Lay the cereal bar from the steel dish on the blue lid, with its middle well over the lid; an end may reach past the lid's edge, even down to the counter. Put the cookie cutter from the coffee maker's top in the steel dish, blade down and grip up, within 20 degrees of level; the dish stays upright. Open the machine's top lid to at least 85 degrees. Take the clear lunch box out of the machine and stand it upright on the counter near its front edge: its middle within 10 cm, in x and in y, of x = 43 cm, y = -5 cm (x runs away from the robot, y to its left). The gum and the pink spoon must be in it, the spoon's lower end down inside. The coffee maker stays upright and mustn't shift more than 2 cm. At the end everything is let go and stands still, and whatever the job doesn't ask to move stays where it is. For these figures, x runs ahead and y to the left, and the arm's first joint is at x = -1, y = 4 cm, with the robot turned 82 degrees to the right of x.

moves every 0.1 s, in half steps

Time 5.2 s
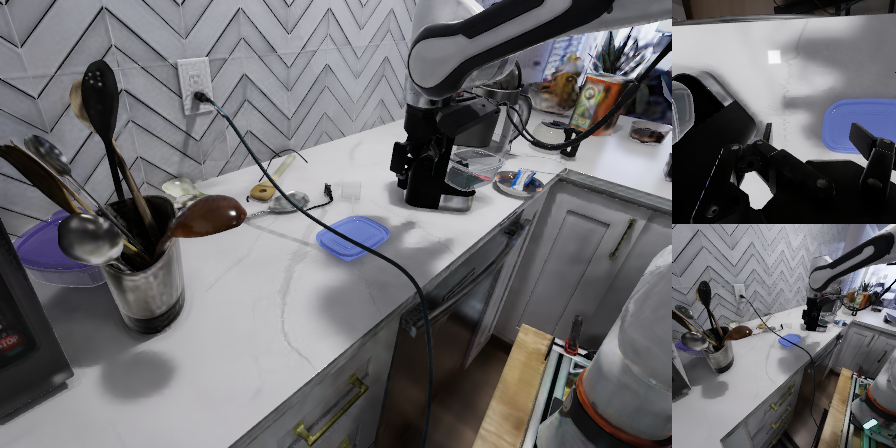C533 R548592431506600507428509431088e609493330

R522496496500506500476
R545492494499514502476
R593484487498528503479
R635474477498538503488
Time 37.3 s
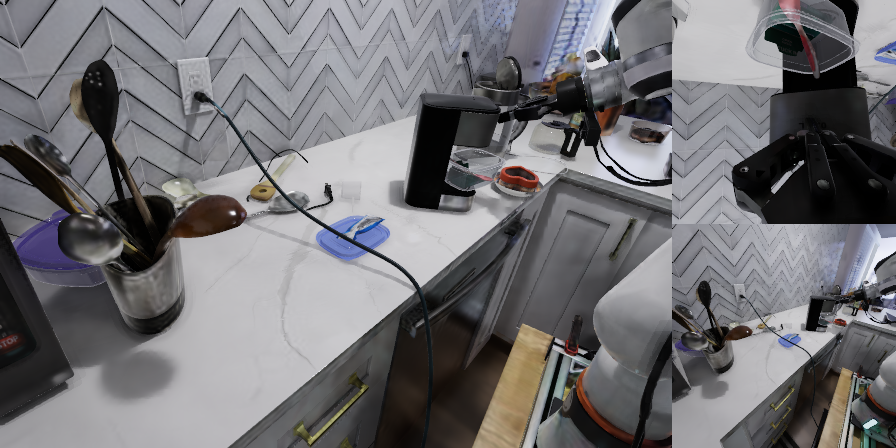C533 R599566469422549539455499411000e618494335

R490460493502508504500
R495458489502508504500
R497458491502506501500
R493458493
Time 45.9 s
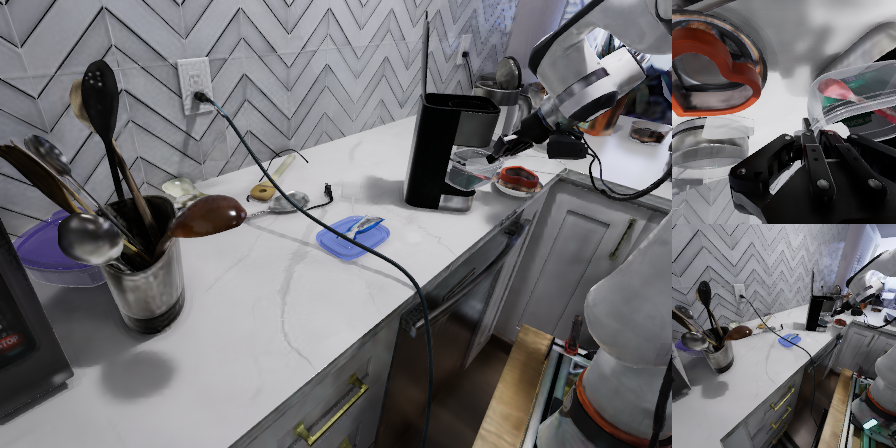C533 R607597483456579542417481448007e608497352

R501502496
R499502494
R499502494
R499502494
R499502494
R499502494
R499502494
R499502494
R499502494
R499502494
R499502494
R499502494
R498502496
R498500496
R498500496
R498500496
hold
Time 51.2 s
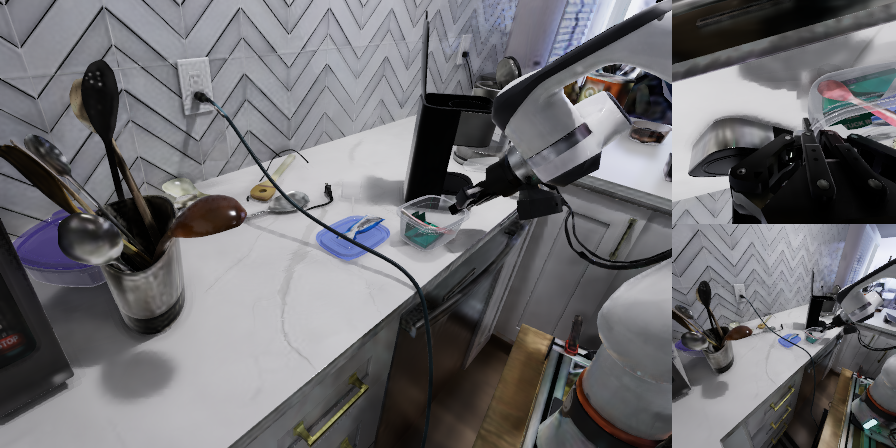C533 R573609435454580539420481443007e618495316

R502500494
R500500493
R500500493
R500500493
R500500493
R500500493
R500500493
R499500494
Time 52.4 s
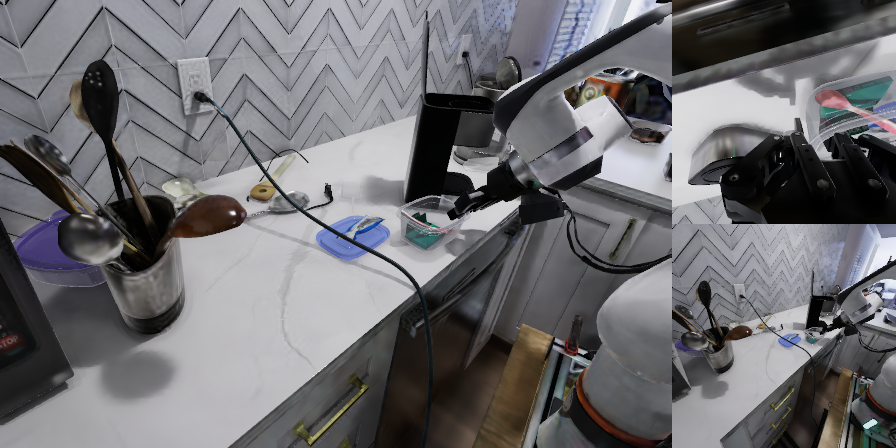C533 R573611433454580537420481442029e618495316

R496482509
R495482511
R496484509
R496488509
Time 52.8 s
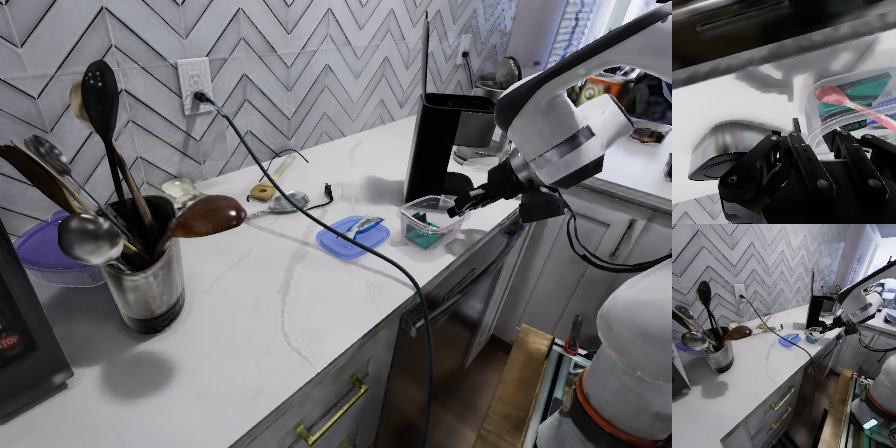C533 R573610433453580538421481442031e618495315

R497492508
R497498505
hold
hold
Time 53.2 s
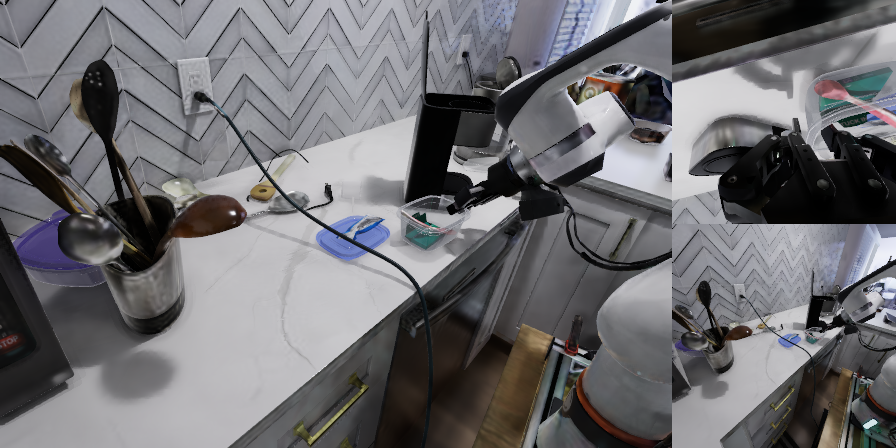C533 R573608434453579539421481442031e618495315

R503490495
R509476489
R518442483
R526414476
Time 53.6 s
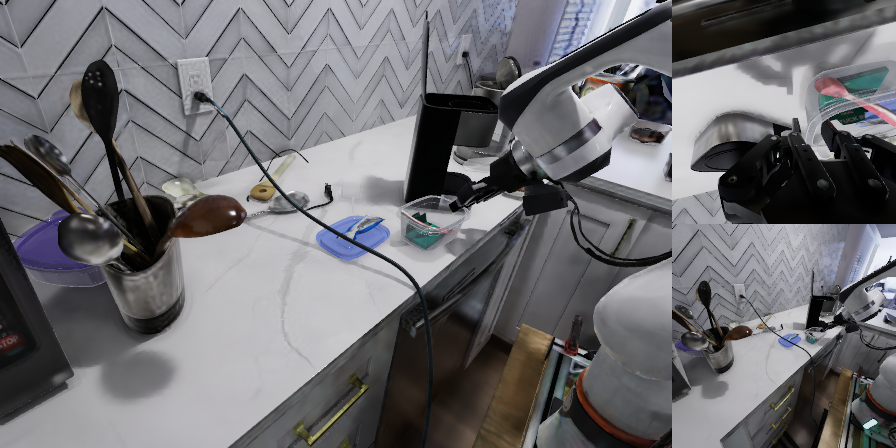C533 R574605434454580537421482441031e618496311

R524394475
R519384474502504504500
R510404478
R506426480
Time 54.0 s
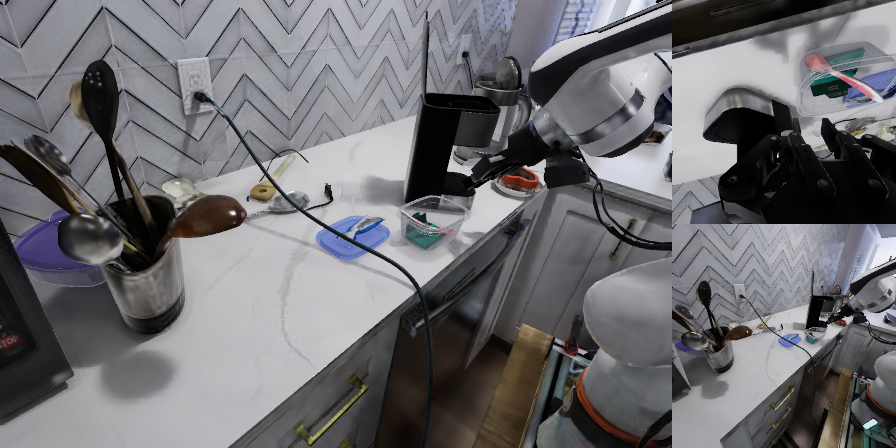C533 R577589432453579539421482441031e617500296

R503460485
R501482491
R499496494
R499502494
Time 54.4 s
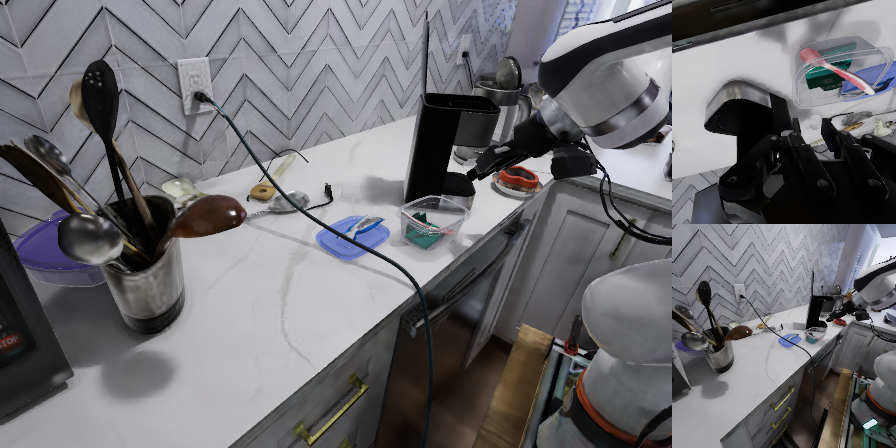C533 R577586431453579540421482441031e616502292

R499502497
R499502497
hold
hold
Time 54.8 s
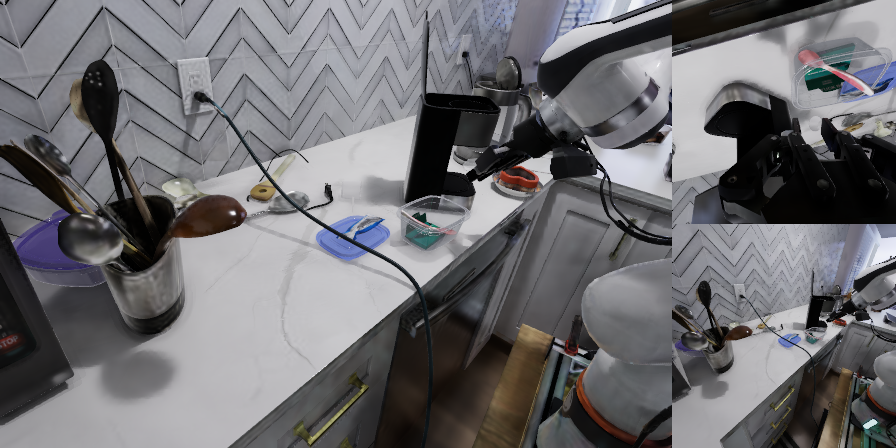C533 R577586430453579539421481442031e616502292

hold
hold
hold
hold
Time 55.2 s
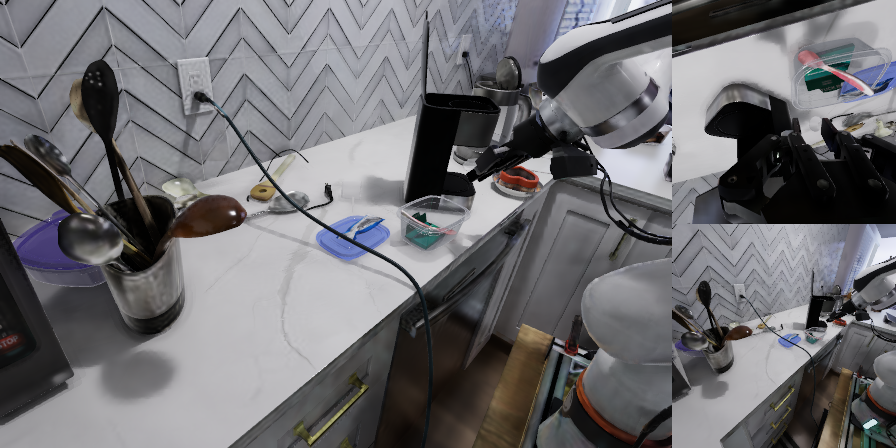C533 R577586430453579539420481442031e616502292

hold
hold
hold
hold
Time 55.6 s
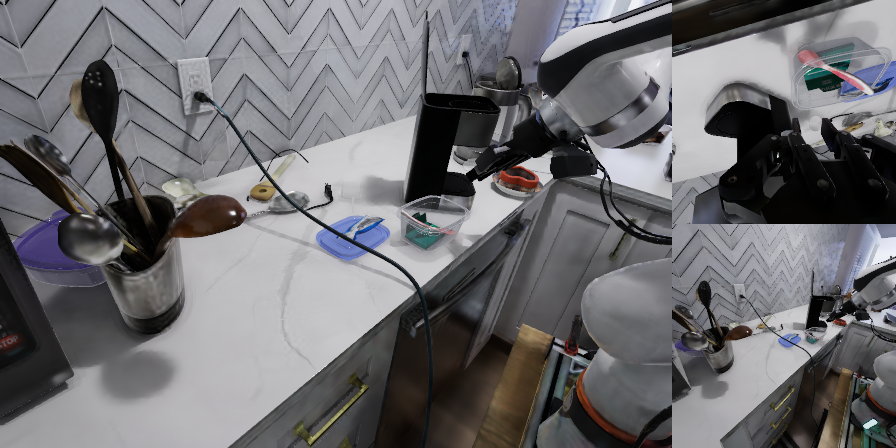C533 R577586430453579539420481442031e616502292

hold
hold
hold
hold
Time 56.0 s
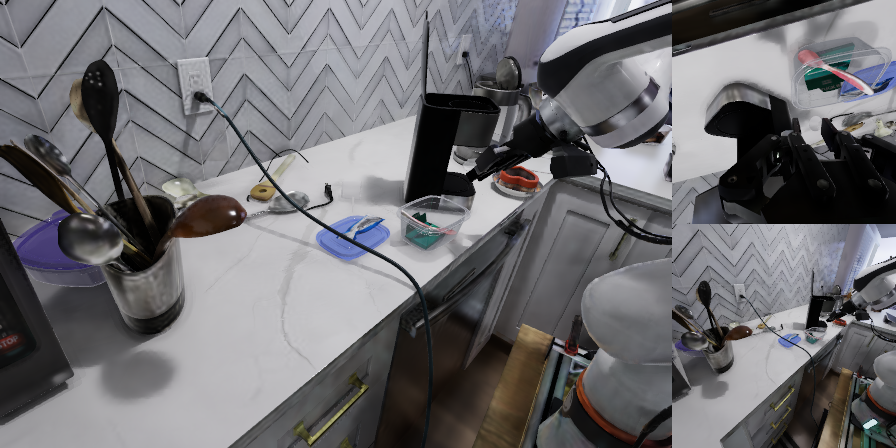C533 R577586430453579539420481442031e616502292

hold
hold
hold
hold
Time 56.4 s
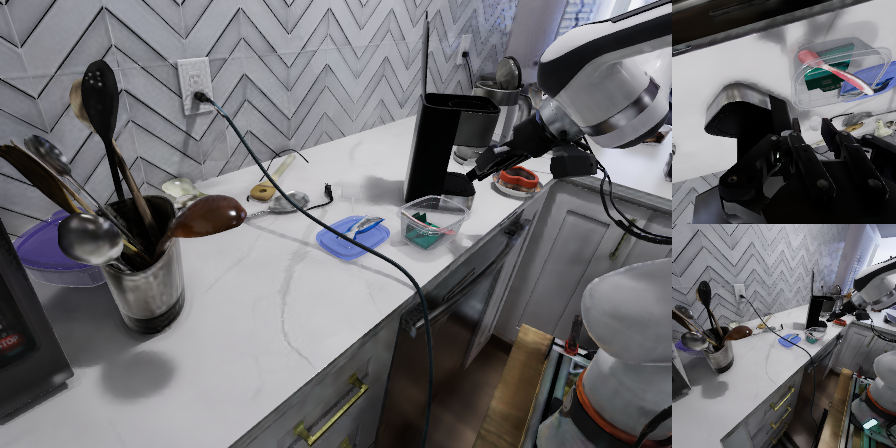C533 R577586430453579539420481442031e616502292

done
